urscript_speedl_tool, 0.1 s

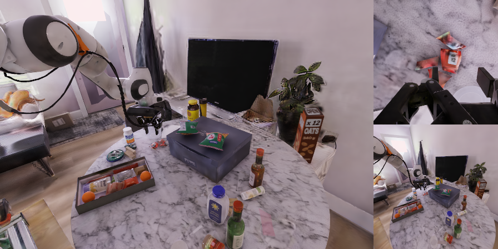R -219 494 853, 1 100 0, -96 1 26, 55. Camera 588, -3 47 88, 100 6 0

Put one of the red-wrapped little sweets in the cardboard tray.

speedl(in_tool([0.000, 0.000, 0.000, 0.00, 0.00, 0.00]), a=5)
rq_move(96)
